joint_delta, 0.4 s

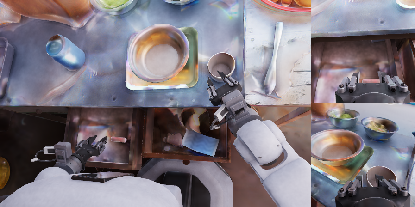R joints -87 36 23 131 39 -33 4, 414 -181 319, 75 34 -57, 49 -86 14, 31. L joints 120 -63 -30 -138 -36 41 -27, 213 246 202, 53 -1 -85, -1 -100 0, 45. Camera 152 -203 1059, 22 26 -94, 6 -97 -25

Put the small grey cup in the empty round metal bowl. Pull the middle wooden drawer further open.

R507472483501526517525499 L500545522510442480445490
